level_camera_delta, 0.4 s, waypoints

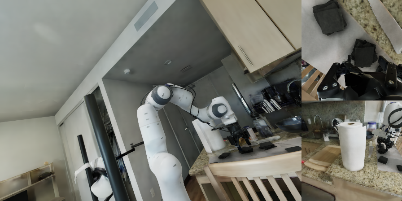R 503 316 810, 0 100 0, 99 1 17, 74. Camera 346, 9 -22 97, 93 38 0

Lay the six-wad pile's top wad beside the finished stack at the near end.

R499498500501496500460
